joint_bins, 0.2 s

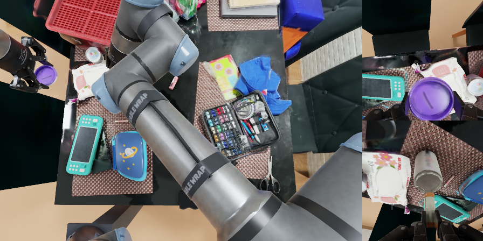R joints -48 -126 -73 -62 122 104, 553 199 170, -27 47 -84, -87 -50 0, 17. L joints -68 -100 -98 -72 90 -63, 558 390 201, 0 0 -100, 100 -9 0, 67. Camera 330 -17 755, 17 0 -99, 0 -100 0

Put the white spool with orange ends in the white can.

128 126 125 133 128 128 0 128 128 128 128 128 128 77
